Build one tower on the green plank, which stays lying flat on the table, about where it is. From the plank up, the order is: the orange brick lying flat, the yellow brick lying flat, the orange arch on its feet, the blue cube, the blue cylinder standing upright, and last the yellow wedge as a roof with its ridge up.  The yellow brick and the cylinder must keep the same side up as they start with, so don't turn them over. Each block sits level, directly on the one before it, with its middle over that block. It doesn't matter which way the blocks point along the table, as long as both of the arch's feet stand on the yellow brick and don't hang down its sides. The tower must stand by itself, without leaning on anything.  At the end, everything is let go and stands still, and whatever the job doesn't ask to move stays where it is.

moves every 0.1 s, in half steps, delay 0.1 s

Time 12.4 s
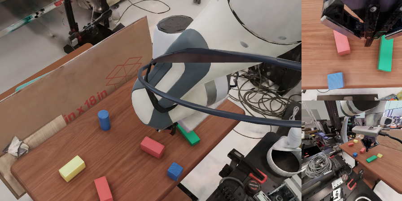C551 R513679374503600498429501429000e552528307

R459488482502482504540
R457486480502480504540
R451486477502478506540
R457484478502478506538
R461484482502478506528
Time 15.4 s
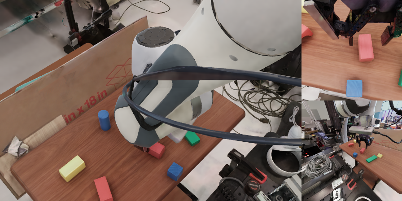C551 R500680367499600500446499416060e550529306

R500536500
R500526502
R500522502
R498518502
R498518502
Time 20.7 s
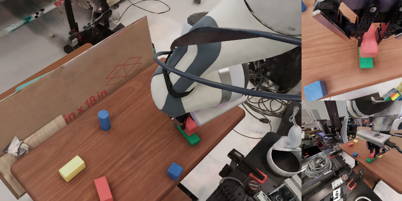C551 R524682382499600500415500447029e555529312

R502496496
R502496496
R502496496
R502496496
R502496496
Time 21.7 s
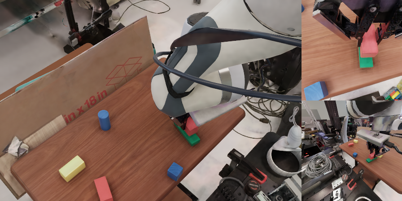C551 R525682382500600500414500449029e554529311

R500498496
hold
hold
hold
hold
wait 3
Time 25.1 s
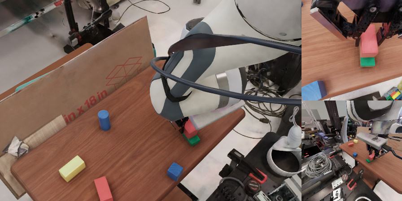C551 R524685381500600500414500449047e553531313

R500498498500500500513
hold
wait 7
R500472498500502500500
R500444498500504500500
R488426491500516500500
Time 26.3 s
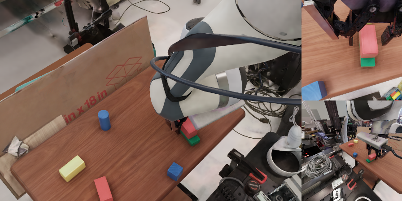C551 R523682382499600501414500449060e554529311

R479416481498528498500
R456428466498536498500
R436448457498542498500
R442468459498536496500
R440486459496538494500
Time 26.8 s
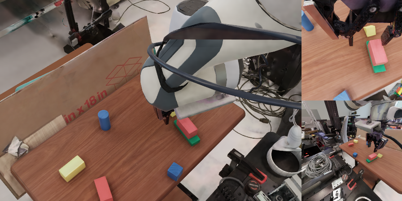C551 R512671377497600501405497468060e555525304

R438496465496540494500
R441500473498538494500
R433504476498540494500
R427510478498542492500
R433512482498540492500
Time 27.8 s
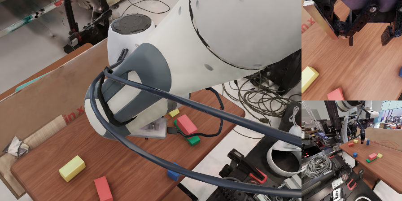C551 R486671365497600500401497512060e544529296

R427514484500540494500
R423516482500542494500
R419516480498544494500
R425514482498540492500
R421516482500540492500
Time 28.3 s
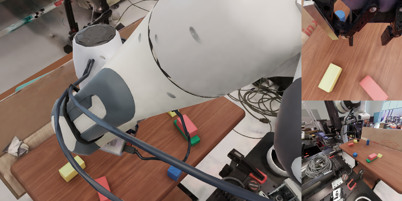C551 R472672359497600500407497536060e537534292

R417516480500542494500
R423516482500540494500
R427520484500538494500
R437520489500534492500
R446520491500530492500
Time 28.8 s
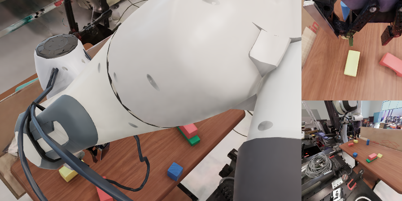C551 R457674353498600500418498557060e531540289

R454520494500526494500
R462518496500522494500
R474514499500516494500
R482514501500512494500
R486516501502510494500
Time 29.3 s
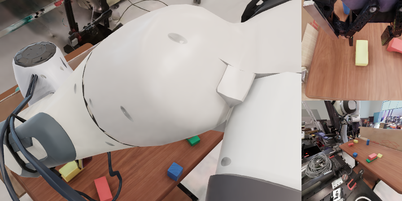C551 R451676352498600500424498565060e527544288

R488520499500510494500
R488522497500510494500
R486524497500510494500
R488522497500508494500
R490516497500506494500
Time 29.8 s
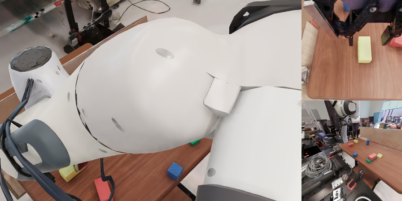C551 R449678352498600500427498568060e526546288

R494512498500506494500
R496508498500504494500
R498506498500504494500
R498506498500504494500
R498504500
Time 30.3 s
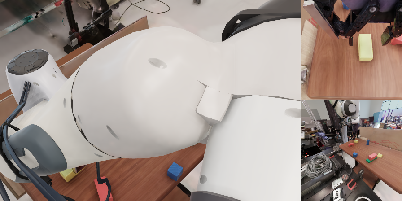C551 R449679351500600500428500569060e524548287

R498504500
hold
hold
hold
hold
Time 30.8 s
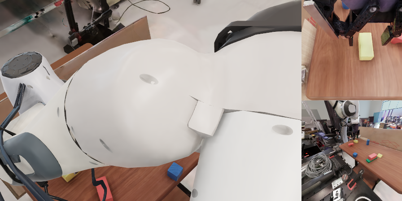C551 R448680352501600501428500570060e523550286

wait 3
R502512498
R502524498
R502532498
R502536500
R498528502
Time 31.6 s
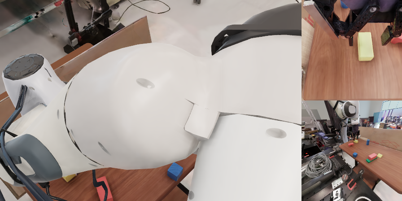C551 R450683351502600500429501570060e523551287

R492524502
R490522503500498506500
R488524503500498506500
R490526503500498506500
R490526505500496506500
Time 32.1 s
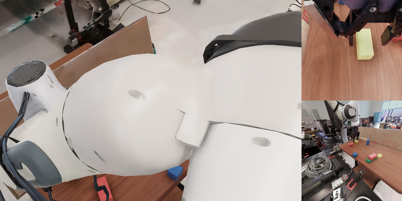C551 R450686351503600500429502571060e522553287

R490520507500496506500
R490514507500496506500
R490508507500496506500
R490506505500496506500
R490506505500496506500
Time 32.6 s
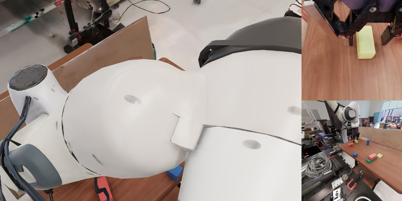C551 R450688351503600500429502571060e521554287

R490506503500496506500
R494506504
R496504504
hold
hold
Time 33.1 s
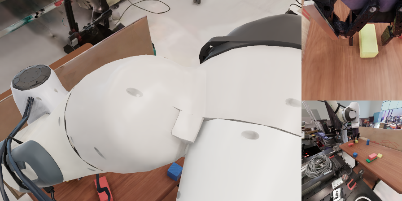C551 R449688352500600500428500570060e521554288

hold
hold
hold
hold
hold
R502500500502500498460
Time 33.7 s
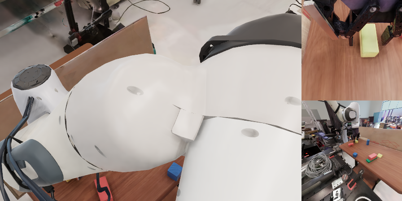C551 R449688352500600500428500570060e522554289

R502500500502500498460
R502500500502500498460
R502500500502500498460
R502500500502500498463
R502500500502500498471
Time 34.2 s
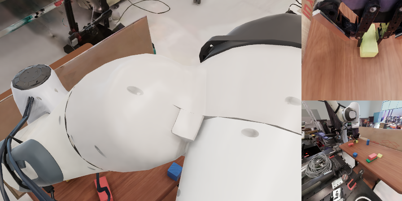C551 R449688352500600500428500569029e521554289

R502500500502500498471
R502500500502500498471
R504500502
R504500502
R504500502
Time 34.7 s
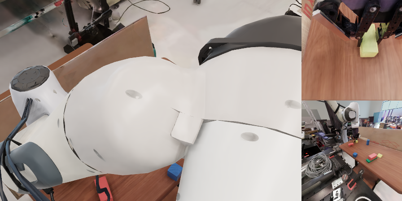C551 R448688351500600500428500569029e521554288

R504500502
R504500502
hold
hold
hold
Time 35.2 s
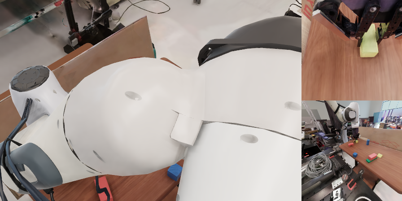C551 R449688352500600501428500569029e521554288

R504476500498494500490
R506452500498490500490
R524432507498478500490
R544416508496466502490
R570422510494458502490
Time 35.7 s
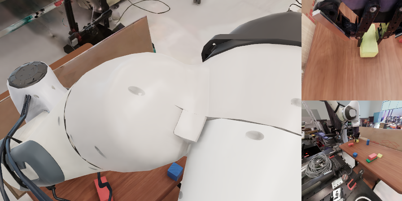C551 R451682355501600504422499562029e524550288

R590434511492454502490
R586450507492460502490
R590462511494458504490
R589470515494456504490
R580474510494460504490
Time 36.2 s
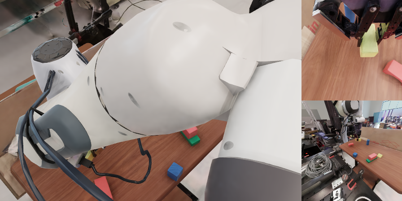C551 R465677360503600502410501544029e530542290

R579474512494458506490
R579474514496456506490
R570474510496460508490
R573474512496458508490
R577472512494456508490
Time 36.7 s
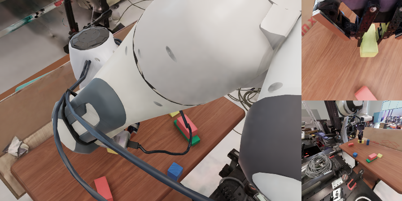C551 R480676366503600502402503522029e536536294

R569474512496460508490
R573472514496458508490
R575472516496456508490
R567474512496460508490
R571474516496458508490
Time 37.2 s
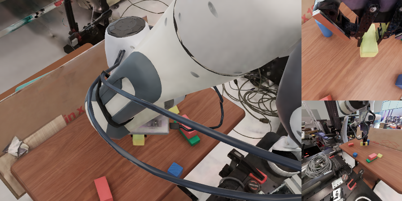C551 R496674371503600501400503496029e544530299

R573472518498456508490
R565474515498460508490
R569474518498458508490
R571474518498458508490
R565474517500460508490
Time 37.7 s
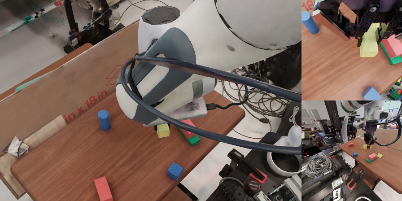C551 R511673377503600500404503473029e551527303

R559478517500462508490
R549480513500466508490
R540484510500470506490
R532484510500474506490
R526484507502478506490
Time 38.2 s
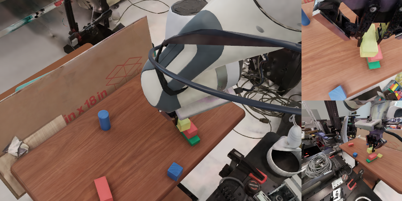C551 R521673380503600500409502458029e555525305

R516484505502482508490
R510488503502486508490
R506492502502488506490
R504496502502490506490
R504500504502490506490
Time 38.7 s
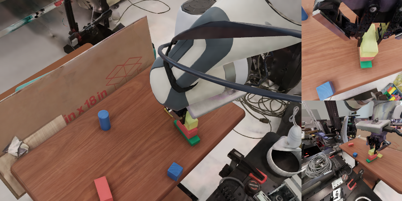C551 R524674380503600500412502452029e557525306

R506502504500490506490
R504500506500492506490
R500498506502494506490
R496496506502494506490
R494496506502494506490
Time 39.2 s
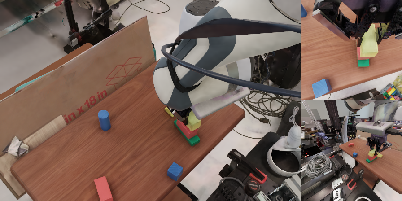C551 R526674381502600500413502450029e558525307

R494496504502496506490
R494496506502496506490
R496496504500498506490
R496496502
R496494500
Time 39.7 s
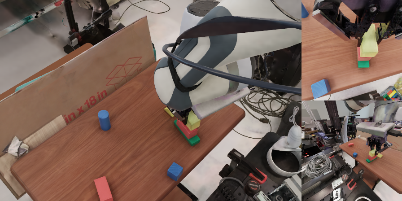C551 R525675381501600500414500449029e558525308

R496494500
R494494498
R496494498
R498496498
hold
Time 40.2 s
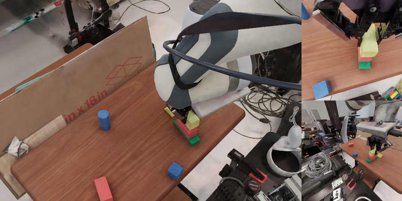C551 R524674382499600500414499449029e559525308

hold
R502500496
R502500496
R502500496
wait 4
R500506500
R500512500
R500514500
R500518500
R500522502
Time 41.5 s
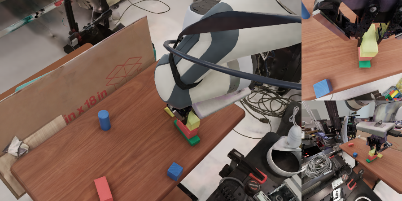C551 R525674381499600499414499449029e559525308

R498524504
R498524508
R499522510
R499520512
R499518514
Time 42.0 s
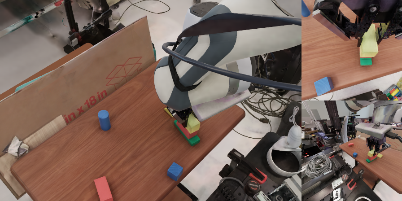C551 R525675379500600498414499449029e558525308

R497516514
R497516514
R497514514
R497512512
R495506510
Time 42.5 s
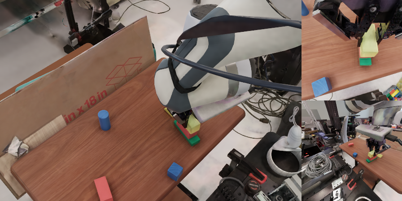C551 R525677380500600499414499449029e558526309

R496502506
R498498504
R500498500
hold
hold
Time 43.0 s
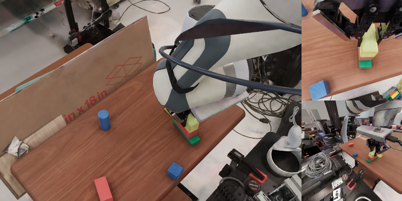C551 R525677381500600500414500449029e557527310

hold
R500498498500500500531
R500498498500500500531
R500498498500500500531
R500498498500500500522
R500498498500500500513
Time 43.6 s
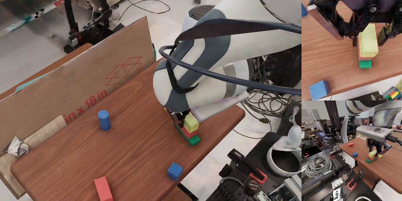C551 R525677381500600500414500449057e557527310

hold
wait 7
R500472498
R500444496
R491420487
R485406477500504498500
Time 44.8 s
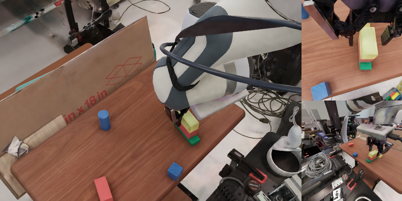C551 R523672382498600501414499448060e559524307

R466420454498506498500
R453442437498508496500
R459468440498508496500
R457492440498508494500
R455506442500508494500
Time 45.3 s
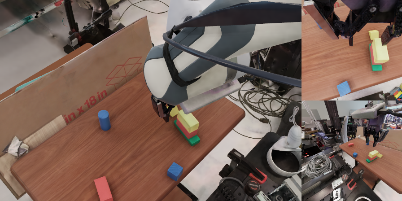C551 R513663373497600500413498451060e562519300

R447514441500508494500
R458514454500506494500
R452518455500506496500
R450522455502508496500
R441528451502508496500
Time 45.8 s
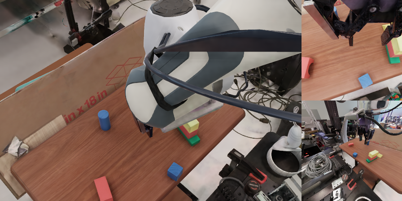C551 R503664363498600499412498453060e559520297

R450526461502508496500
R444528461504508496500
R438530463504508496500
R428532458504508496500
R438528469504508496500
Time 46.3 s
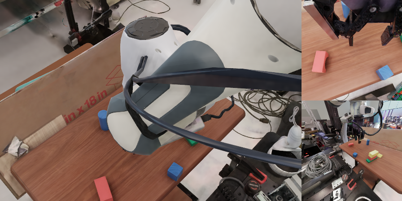C551 R492667352499600499410498456060e555521294

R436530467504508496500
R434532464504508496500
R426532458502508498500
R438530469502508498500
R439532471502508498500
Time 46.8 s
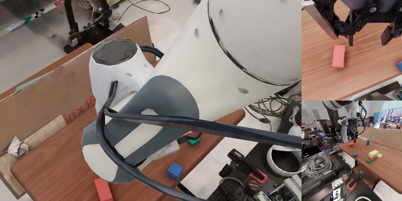C551 R481670343499600499409499458060e549524292

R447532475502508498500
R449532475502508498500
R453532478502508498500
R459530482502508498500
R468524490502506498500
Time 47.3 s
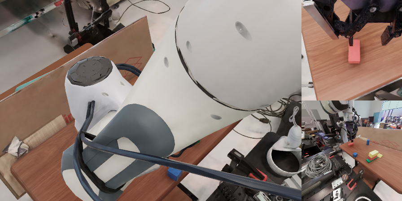C551 R474673338500600499408499460060e544527291

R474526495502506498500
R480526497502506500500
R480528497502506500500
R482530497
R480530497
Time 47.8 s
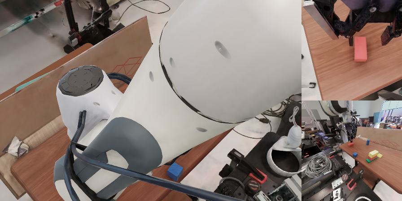C551 R473676337499600499408499460060e542529290

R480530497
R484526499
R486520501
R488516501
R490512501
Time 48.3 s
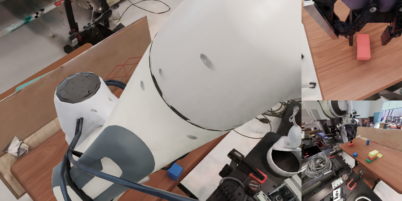C551 R471678336499600499408499461060e540530290

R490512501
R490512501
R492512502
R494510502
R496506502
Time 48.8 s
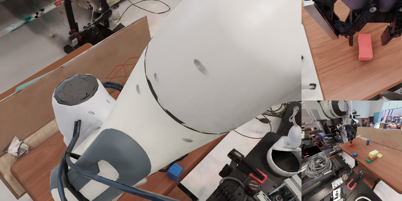C551 R470679336499600500407499462060e539531290

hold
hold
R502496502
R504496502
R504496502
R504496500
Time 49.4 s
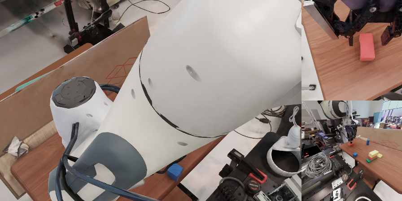C551 R470680336500600500407500463060e538532290

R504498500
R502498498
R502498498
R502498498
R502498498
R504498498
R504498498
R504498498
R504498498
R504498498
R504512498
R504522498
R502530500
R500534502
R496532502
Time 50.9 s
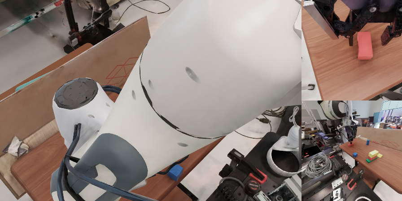C551 R471681336500600500407500463060e538532290

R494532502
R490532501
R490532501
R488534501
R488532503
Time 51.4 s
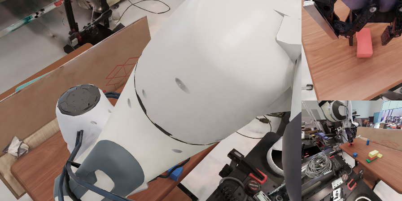C551 R472685336501600500407501463060e536534290

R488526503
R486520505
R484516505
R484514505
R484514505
